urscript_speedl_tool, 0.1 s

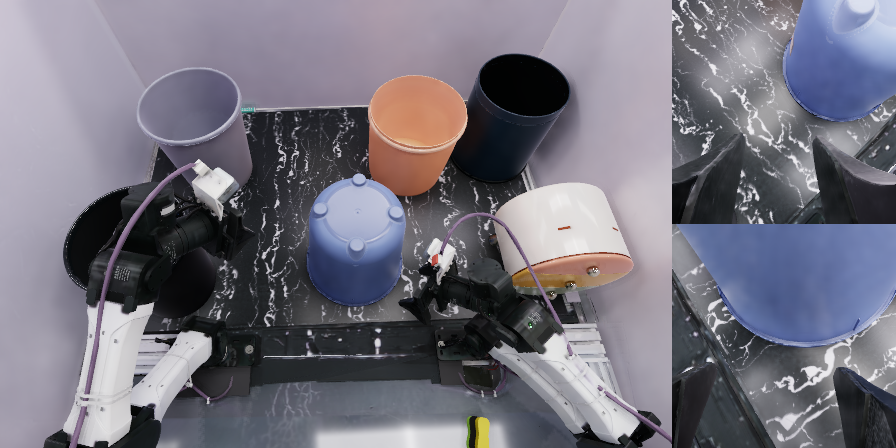R 165 824 278, -76 45 47, 56 9 83, 88. L -188 637 335, 58 50 65, 76 -5 -64, 50. Camera 937, -1 88 47, 100 1 0

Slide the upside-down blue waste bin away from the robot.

speedl(in_tool([-0.024, -0.053, 0.011, -0.15, -0.10, 0.12]), a=5) # right
rq_move(2) # right
speedl(in_tool([0.010, -0.098, -0.097, 0.57, -0.31, -0.22]), a=5) # left
rq_move(110) # left
